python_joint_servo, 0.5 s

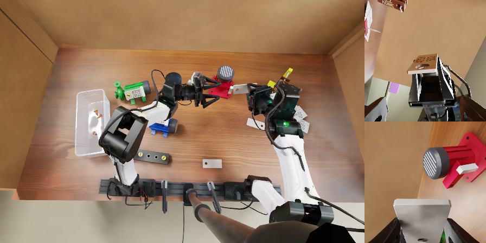R joints -4 64 48 -15 -22 76, 360 -215 258, 82 30 -48, -45 -17 -88, 40. L joints -28 108 59 46 55 -107, 360 -95 245, 13 -99 -2, 35 3 94, 63. Camera -37 23 930, 36 2 -93, 4 -100 -1
right.servo_j([-0.072, 1.120, 0.846, -0.269, -0.376, 1.327])
right.gripper.move(0.040)
left.servo_j([-0.493, 1.888, 1.023, 0.807, 0.966, -1.872])
left.gripper.move(0.063)

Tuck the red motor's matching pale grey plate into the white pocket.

right.servo_j([-0.115, 1.135, 0.641, 0.118, -0.598, 1.475])
right.gripper.move(0.029)
left.gripper.move(0.064)
